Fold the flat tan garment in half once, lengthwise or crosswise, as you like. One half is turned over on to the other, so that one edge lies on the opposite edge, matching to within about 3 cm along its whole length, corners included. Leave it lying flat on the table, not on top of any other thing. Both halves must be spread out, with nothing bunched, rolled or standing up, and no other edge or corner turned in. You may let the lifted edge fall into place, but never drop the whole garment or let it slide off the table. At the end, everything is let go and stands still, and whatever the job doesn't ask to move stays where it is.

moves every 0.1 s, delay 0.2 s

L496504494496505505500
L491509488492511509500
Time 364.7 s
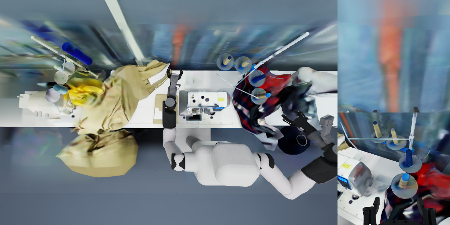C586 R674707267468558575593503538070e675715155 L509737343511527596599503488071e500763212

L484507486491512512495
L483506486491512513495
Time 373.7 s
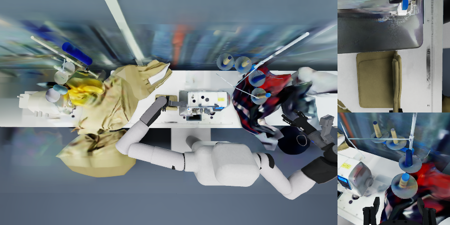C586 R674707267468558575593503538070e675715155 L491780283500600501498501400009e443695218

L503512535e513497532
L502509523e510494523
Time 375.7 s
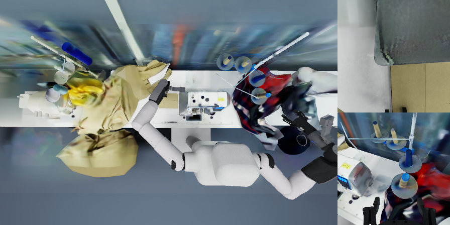C586 R674707267468558575593503538070e675715155 L492810313500600501498501400026e461705248

L499476498500500500513
L495464498501500500508
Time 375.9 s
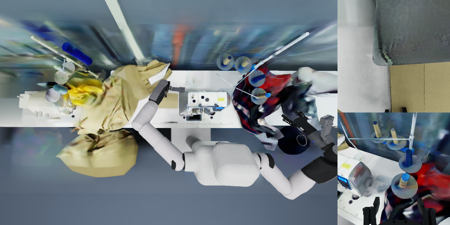C586 R674707267468558575593503538070e675715155 L492809312501600500497500400030e460704247

L492459497
L488458493
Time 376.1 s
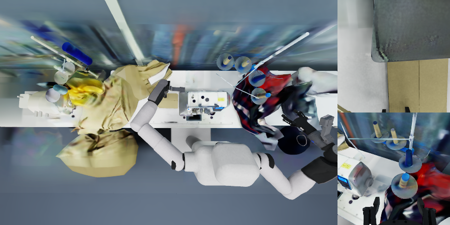C586 R674707267468558575593503538070e675715155 L491804311501600499498499400037e459702246

L486459491
L484465489
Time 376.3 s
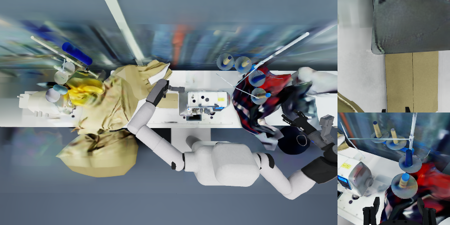C586 R674707267468558575593503538070e675715155 L489795309500600499497499400038e455698242

L483469489
L490482494e493486489
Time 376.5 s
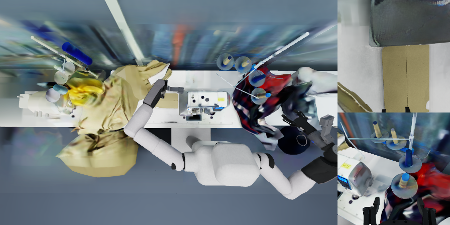C586 R674707267468558575593503538070e675715155 L487789307501600500497500400038e453695238

L497493499e499490497
hold
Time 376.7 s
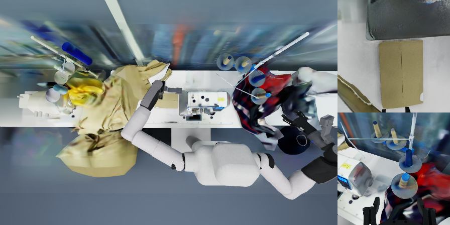C586 R674707267468558575593503538070e675715155 L484784305501600500498500400038e450693235

hold
hold
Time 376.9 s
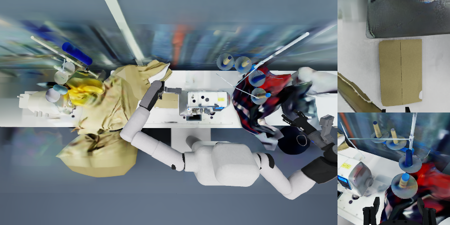C586 R674707267468558575593503538070e675715155 L483783305500600500498500400038e450691234

hold
hold
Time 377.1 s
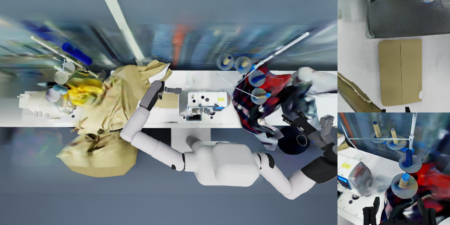C586 R674707267468558575593503538070e675715155 L483783305500600500498500400038e450691234

hold
hold
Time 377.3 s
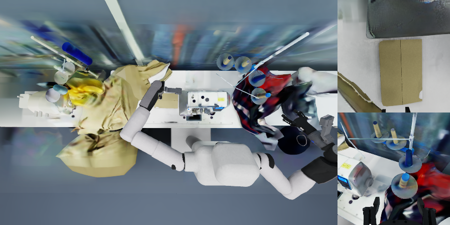C586 R674707267468558575593503538070e675715155 L483783305500600500498500400038e450691234

hold
hold
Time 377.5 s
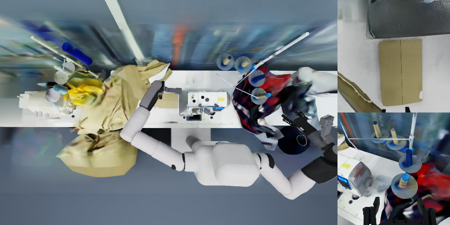C586 R674707267468558575593503538070e675715155 L483783305500600501498501400038e450691234

hold
hold
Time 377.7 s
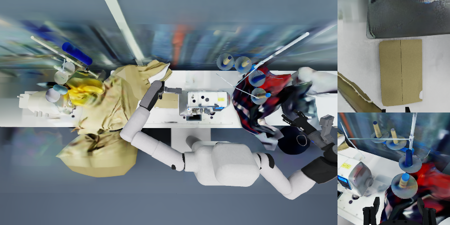C586 R674707267468558575593503538070e675715155 L483783305500600501498501400038e450691234

hold
hold
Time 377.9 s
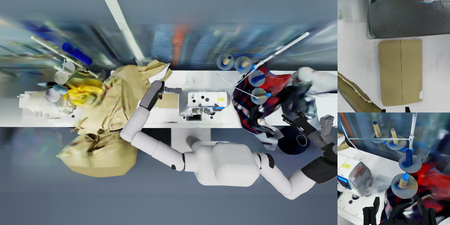C586 R674707267468558575593503538070e675715155 L483783305500600501498501400038e450691234

hold
hold
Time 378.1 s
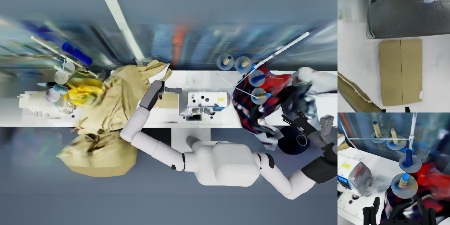C586 R674707267468558575593503538070e675715155 L483783305500600501498501400038e450691234

done
